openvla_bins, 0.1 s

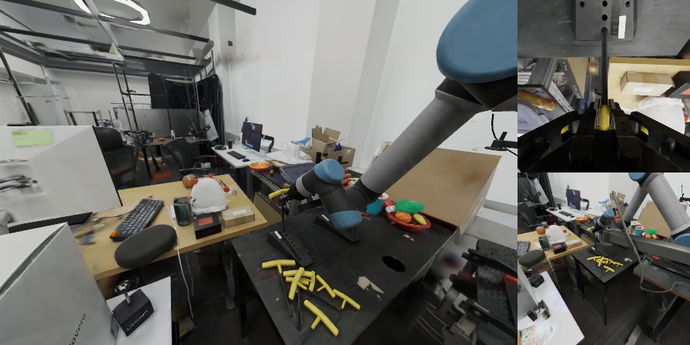R 111 117 708, -34 43 84, -89 16 -44, 13. Camera 568, 1 -93 -36

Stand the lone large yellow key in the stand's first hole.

130 130 125 134 127 132 1
